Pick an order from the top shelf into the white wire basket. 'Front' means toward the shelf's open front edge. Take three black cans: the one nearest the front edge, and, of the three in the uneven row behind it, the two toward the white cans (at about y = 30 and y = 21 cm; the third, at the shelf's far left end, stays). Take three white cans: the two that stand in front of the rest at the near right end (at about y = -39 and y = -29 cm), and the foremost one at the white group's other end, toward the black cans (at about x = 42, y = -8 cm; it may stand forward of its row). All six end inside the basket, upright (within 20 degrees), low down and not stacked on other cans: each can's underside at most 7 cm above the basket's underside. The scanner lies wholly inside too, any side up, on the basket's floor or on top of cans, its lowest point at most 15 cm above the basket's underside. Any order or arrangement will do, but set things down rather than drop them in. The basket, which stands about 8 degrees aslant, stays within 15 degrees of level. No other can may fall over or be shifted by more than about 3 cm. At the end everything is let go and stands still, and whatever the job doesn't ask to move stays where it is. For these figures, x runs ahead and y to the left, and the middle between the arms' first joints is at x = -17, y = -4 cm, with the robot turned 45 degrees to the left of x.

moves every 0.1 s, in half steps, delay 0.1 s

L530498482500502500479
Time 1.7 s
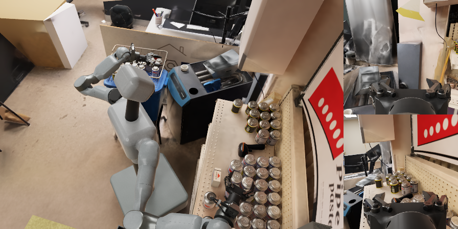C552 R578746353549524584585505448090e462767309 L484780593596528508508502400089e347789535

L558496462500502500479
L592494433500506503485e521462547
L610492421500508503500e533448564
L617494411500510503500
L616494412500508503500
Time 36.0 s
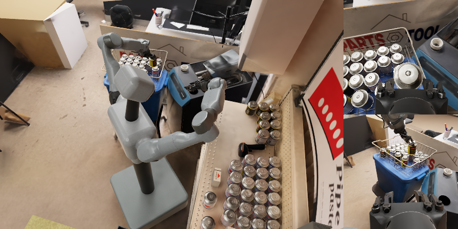C552 R527778525450561561578500563052e537713394 L458828652521584549592501460065e401712554

L501590530492478506490e497592562
L504564518494486503490
L510524513
L503506506e493516507
L501498504e489510503
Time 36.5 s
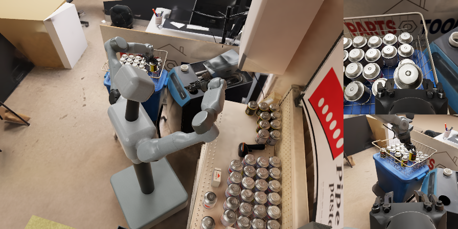C552 R527778525450561561578500563052e537713394 L457845657510588547597503474065e405728565

L504496501
L506496503
L504496501
hold
hold
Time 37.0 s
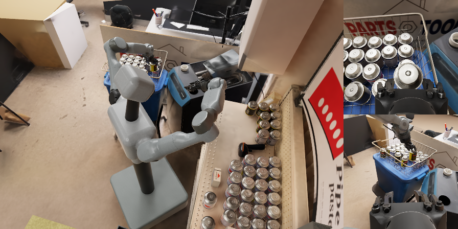C552 R527778525450561561578500563052e537713394 L457845657510588547597503475065e404729566

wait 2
R499498499501500501500e504504496
R503494494503500506500e511516486
R507488487506502511500e523530472
R514482480510504518500e532548456
R523476472513504521500e538564442
R535474459516506524500e539580426
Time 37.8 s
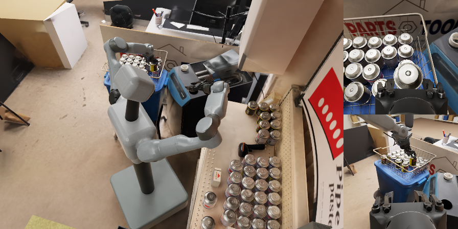C552 R528776522446553565578504562052e542720387 L457845657510588547597503474065e404729566

R551470449520512525500e534594412
R569472433520516525500e525606398
R586474416521520527500e511614390
R602480398521524527500e493616380
R614494380518528524500e470616374
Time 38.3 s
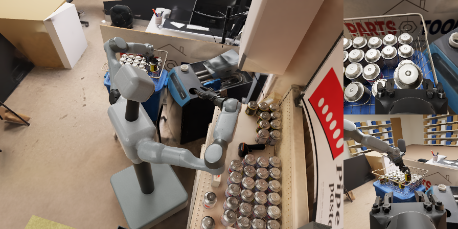C552 R544770506446530578584511554052e547744365 L457845657510588547597503474065e404729566

R623506360516534518500e447608369
R624518338511540517500e422596366
R618526319507542513500e399578369
R607534302501544507500e381556376
R593538290494546506500e364534387
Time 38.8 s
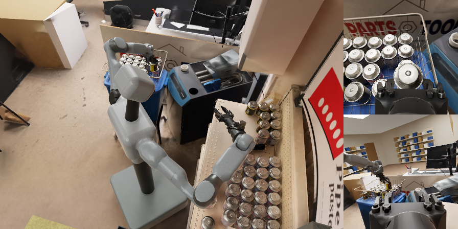C552 R571773468470516594594519527052e531766334 L457845657510588547597503474065e404729566

R574538283489548503500e354510400
R555530286483546497500e348488417
R533522291476544496500e350464435
R517516302472542497500e356444452
R500504319469538494500e366434471
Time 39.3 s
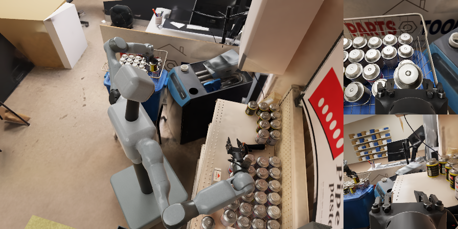C552 R585780417507530595597519487052e497766313 L457845657510588547597503474065e404729566

R488494339466532494500e378426486
R483484361467528496500e395424500
R480478384469524494500e411426507
R479478408470518496500e426434514
R480478432476514499500e445444516
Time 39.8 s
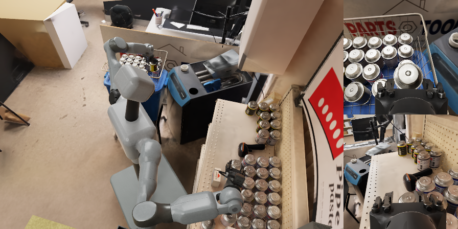C552 R582777381532553579591507459052e470750311 L457845657510588547597503474065e404729566

R484482453483510497500e460458514
R490490473489506497500e475474509
R494496489e490490504
hold
hold
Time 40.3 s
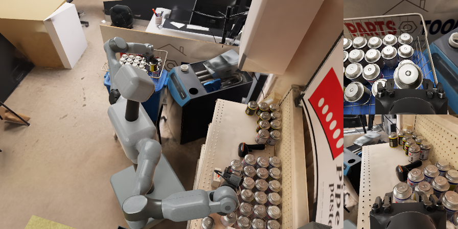C552 R579774373538561570588500453052e462742313 L457845657510588547597503474065e404729566

hold
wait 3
R507516513500500500516 L497534497496496501490
R514532525500500500516 L494570492493490501490
R520552542501498501511e523486503 L487600487492488503490e492578531
R524562552e533482504 L486610486490490504490e485590533
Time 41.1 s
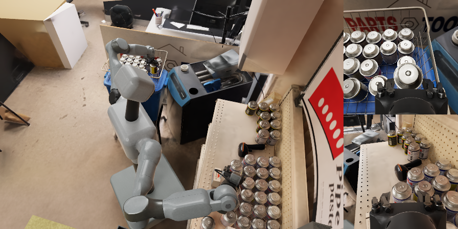C552 R582777376538560570588499452067e464742313 L457854656507589545598503478065e406733568

R521570549 L493602487494494500490
R520564551 L494588492497500500490
R517546542 L491564492e492550511
R511534534e527490504 L489542494e476546507
R506516520e514484506 L497518497
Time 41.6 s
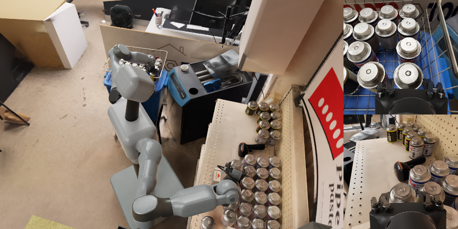C552 R587790386538561570588500453068e471742313 L455875654505591542598504480065e405749573

R499510507 L499506499
L497506497
L497506497
L497506497
L496506496
L496506496
L496506496
L497506497
R500500500500500500460 L497506497500498500515
R500500500500500500460 L497506497500498500515
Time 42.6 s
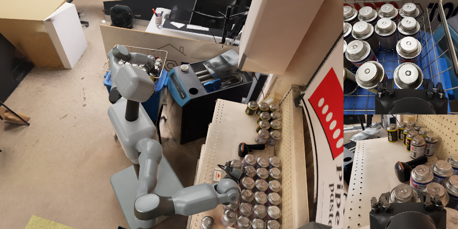C552 R588792388537561570588501453062e472740313 L455876654505590542598504481065e404751574

R500500500500500500460 L496506496499500501513
R501500499500500500460 L497504494
R500500500500500500460 L497502497
R500500500500500500460
hold
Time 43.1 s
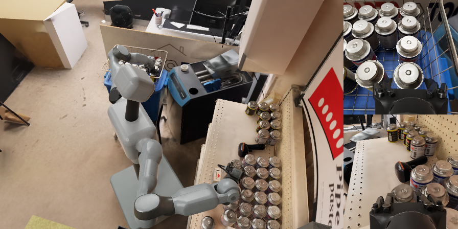C552 R588792388537561570588501453045e472740313 L455876654505591542598504481079e403751573

R494482503 L500468503
R489466506 L503434508500502500500
R472448523501494499490 L511392514506508494500e424496480
R458444534501492499490e475464514 L510372513510512493500e404504475
R444454551501488499490e472460517 L514366491510522490500
R435474557499484499490 L513362479510530490500
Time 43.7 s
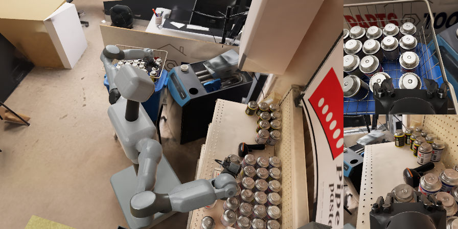C552 R581784393534560572590502457045e469736315 L455853656509589545597504474079e389748569

R431482564499482499490 L514370449506540489500
R431478567500484497490 L513366431506548489500e456356425
R434478569501484499490e479472516 L511384418504550493500e476350419
R437480569501484499490e483464517 L514414409503554500500
R438490568499484499490 L528434401501556499500
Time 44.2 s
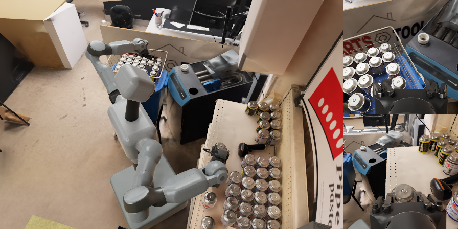C552 R564779410523560576595501470045e464731317 L460822641534585541579499438079e375729553

R438488571499484499490 L538432405501554496500e496432445
R438488574500484500490 L541436402500554497500e513424448
R439488575501484499490e503472514 L535438408503554500500
R439490578501484499490e506464520 L538442402503554500500
R441496574497486500490 L542438401503554500500e521446459
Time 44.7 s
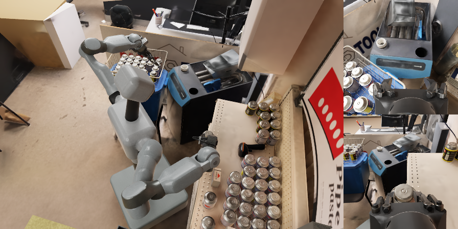C552 R549777428513560579599501484045e465727319 L471805616552584519538498407079e373715541

R441496577499486499490 L542440395503556500500e532438456
R441494579500484500490 L535450394504556501500
R438494579500482500490e530462524 L535454388501554501500
R441494579500484500490e527452532 L536452384503554503500e518472476
R445500575497486500490 L536454381504556501500e521472479
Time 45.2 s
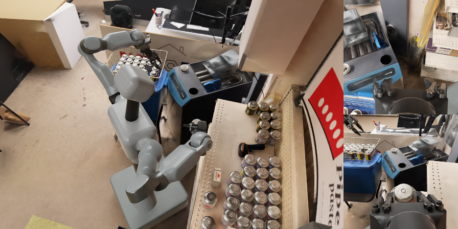C552 R535775448503560580600501496045e471720323 L482790586555583493487500401079e377705533

R444498576500484500490 L535462377504556504500
R441496577500484500490 L534466373504556504500
R439496578500484500490e537450548 L534464370504556504500
R441496579500484500490e534442556 L531468370504556504500
R445500575499484499490 L532470368506556506500e531490511
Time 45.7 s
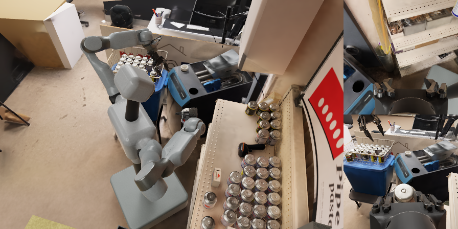C552 R521774467492560580600501509045e481710332 L491780553542585470440501420079e383699530

R445500575499484499490 L531472367504554507500e542490514
R445498575500486500490 L531470367504556504500
R453496567500488500490 L529470374504554504500
R459496558499488499490 L528472378504550504500
R473496544499492499490 L524478408504538504500
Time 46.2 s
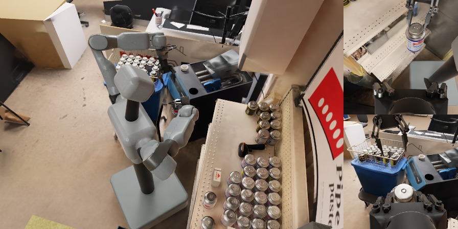C552 R507774485483561578598501521045e488699347 L498773518520588457409500458079e394695530

R480496534500494500490 L518484436503528503500
R493494518 L510492470501514501500e521498507
R500494508 L504498493e504504510
R501492504
R501492504
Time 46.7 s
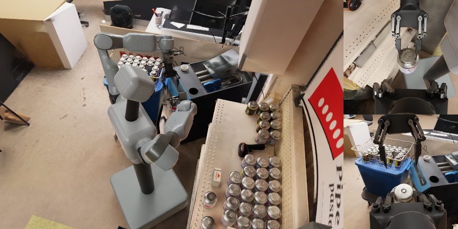C552 R504774490480561576597501524045e490695353 L501770506511589456404499474079e403692530

R503492503
R503492503
R503494503
R500496503
hold
hold
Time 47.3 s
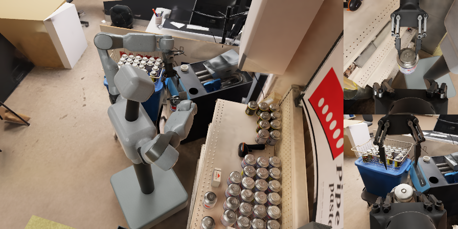C552 R504773491480561577597501524045e490695353 L501770506511589456404499474079e403692530

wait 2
L506514477500500500507
L514530455500500500507
L514544438500502500505
L514548435
L510542442
L508534452
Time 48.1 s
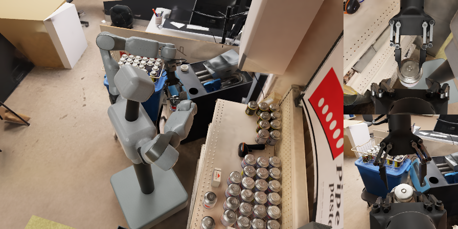C552 R504773491480561577597501524045e490695353 L506778495512589456404500473085e407691528

L503520475e516500504
L497508492e506504508
hold
hold
hold
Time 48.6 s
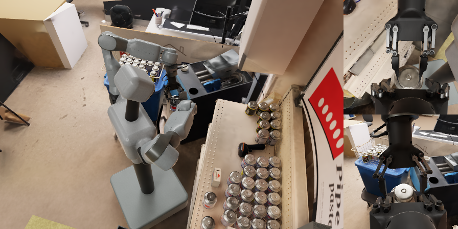C552 R504773491480561577597501524045e490695353 L506781490511589456403499474085e410690528

hold
L500502500500500500460
L500500500500500500460
L500500500500500500460
L500500500500500500460
L500500500500500500460
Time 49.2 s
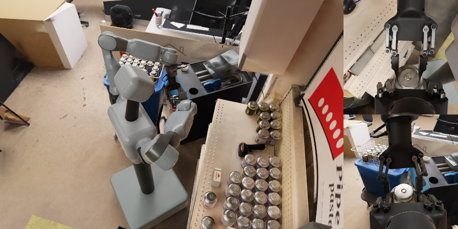C552 R504773491480561577597501524045e490695353 L506781490511589456403499474066e410690528

L500500500500500500460
hold
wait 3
R500500500500500500514
R500500500500500500509
R500500500500500500507
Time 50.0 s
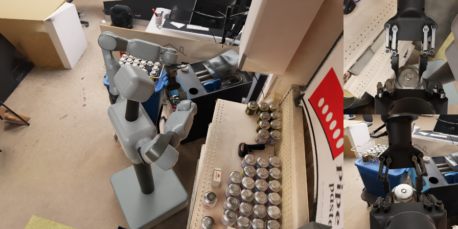C552 R504773491480560577597501524049e490695353 L506782490511589456403499474066e410690528

R503504497
R503504497
R503504497
R506490480 L492498531500498500490
R508476463 L483500562500496500490
R520462443501504499500 L475502599499482499490
R528458426501508499500 L469504619497472497490
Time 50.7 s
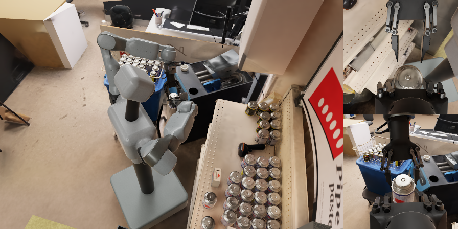C552 R505771485480562576597501524053e487699348 L504782499512589457404499471066e405693531

R534468415504512499500 L466510625496458496490e411550541
R538482408504514499500 L468514620494448494490e405554533
R534492404504516501500e418564429 L469514613496448493490
R535494405506518500500e398552449 L469514613497446494490
R542500404503520497500 L471514615497446494490
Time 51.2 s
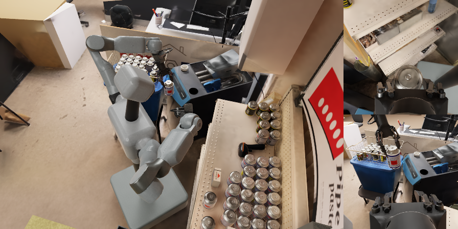C552 R513767462488561578599502513053e473713329 L496785532533587464425502434066e385703537

R541500402501520499500 L471514615496446493490
R541500402501518499500e395528497 L466514613496446493490
R542498404501518499500e393510514 L464514616496446496490
R551502398500522500500 L456516615496444496490e479488462
R546502399501522499500 L451516617497444494490e490476453
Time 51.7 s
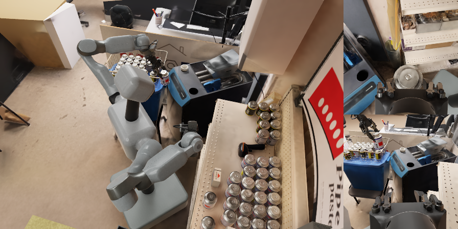C552 R522768437500561579600501499053e450722325 L488789563551584483466501406066e372709533

R544500399501520499500e429514517 L437520618499444499490
R542500401501520499500e439506521 L430524616499446499490
R545502398500522500500 L424524610499448499490e506476469
R541502397500522500500 L418524608497448500490e523466469
R538502397501522499500 L407528605497450503490
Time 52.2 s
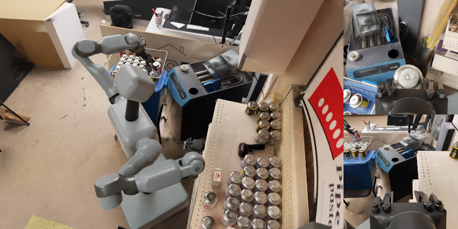C552 R532769412513561578598501482053e436726327 L471795593556583508515499401066e370705525

R534502398501522499500 L403530601499452501490
R528504395501522499500 L398528594499454501490e525478491
R525506392501524499500 L397528587497456503490e538472498
R520506392500526500500 L386532587499458507490
R514506392500526500500 L387530582499460507490
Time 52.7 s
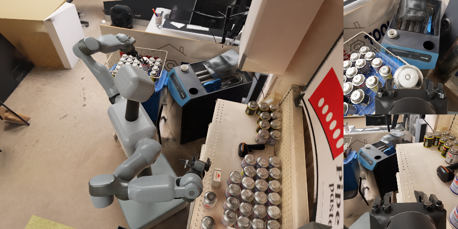C552 R539771386528561574593501464053e427730330 L444803617546584527555497416066e375701524

R508508393501526499500 L387530579497460506490e528496523
R504510391501528499500 L390530579499460504490e535494530
R496510391500530500500 L383534581499460507490
R487510391500530500500 L386534581499460507490
R483512393500532500500 L397548578496460507490
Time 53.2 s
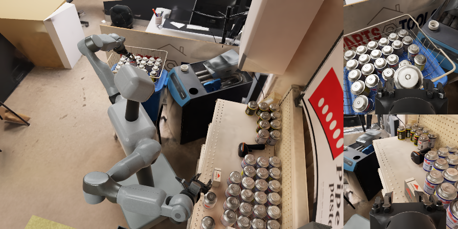C552 R539774360545561565582501443053e419733335 L415813637530587539581498442066e381702532

R480512393501532499500 L405564575496460507490e543530571
R481510402501528499500 L441590557492464509490e555536580
R484510411499526499500 L463606543490470513490
R489508435499520499500 L494588525492480509490
R490504453500514500500e487516504 L501560518494488506490
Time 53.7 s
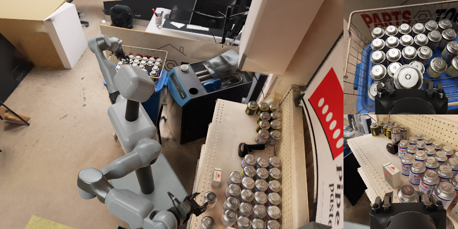C552 R535777337559561553566501425053e411736340 L398835651510592539596501471066e388712549

R496502476500506500500e494514497 L503522514e527512521
R499498493 L501502507e523498508
L497492506
L500492506
L499494504
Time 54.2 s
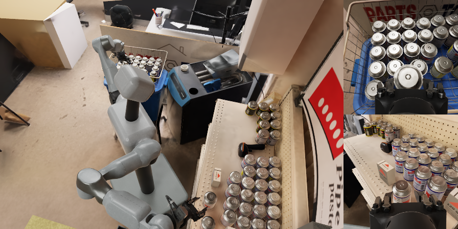C552 R534777333562561550563501422053e410738341 L398840652508593537597502475066e391716554

L499494504
L500496503
hold
hold
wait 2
R513514510500500500516 L499534496496494501490
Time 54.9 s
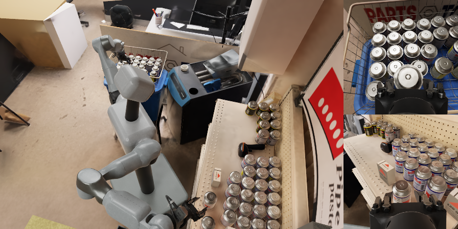C552 R534777333562561550563500422053e410738340 L398840652508592538597503474066e391717554

R523528520500500500516 L494568492493490501490
R531542534501500501511 L496602482490490501490
R537548537 L493608484492492503490
R535550541 L497600486494496500490
R535548541 L496588490
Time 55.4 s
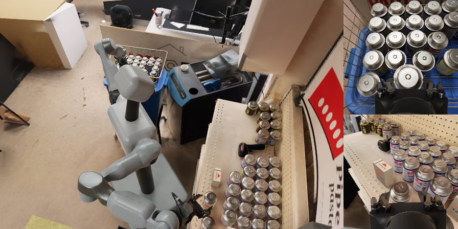C552 R541785338562561549562500422068e411740338 L397860650503594533598503481066e390727561

R527538532 L496560493
R520528525e513520479 L499538493
R510516513e507516487 L501516499
R504506507 L501508499
hold
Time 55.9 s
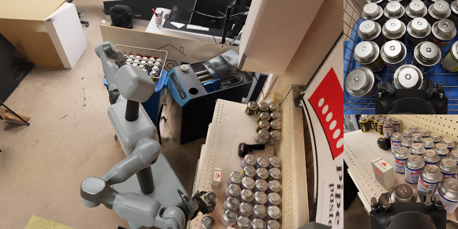C552 R546792343562561550563500422068e414743334 L396871649503594533598503481066e388734564

hold
L500504497
L500504497
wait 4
R500500500500500500460 L500502497499500501514
R500500500500500500460 L500502497499500501514
R500500500500500500460 L500502497500500500512
R500500500500500500460
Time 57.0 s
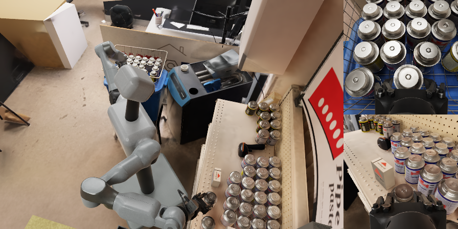C552 R546792343562561550563501422044e414743334 L396871649503594533598503481077e388735564

R500500500500500500460
R500500500500500500460
hold
R494478506 L503466503
R487456513500498500490 L504432510
R482438541499490499490 L507390518506508497500
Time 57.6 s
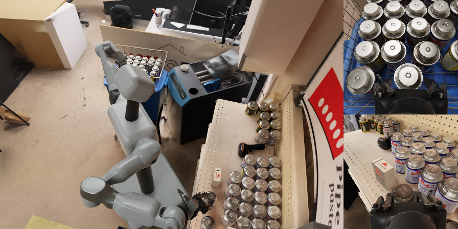C552 R545790344561561551563501422044e414743334 L396867649503595532598503481078e389731562

R479438564499484499490 L507372513510514496500
R480452591499478499490 L499364493514522494500
R483466602499474499490 L497368475518530490500
R490476612500468500490 L500380446517536489500e496410411
R497480613501466499490 L511390426514540489500e491420407
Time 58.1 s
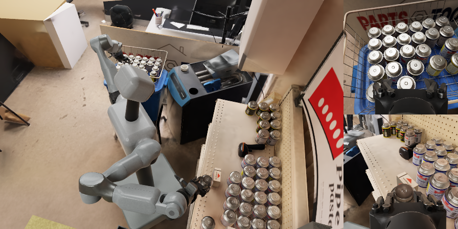C552 R541779363552561560575501434044e415738335 L399833648517589542592500461078e390710548

R506486616501462499490 L546412419508542491500
R512488616500460500490e582466457 L582430423506544492500
R513492617500460500490e593464457 L609446428503546494500
R509496616500460500490 L616454432503544497500
R493494617500464500490 L621456435503544497500
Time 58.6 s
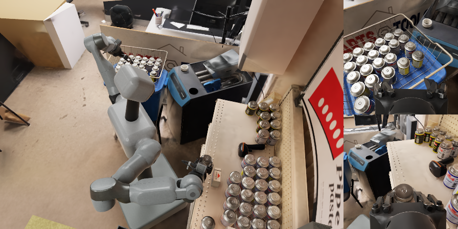C552 R544777390530561573592501461044e431733327 L417813630539585536570499428078e390696530

R483494619500468500490 L621458435501544496500
R471494615500470500490 L619456435501544496500
R465494612503472500490 L617456433501544499500
R459494609503476500490 L614456428503546500500
R454494609500478500490e555470504 L612458422501548499500e499494484
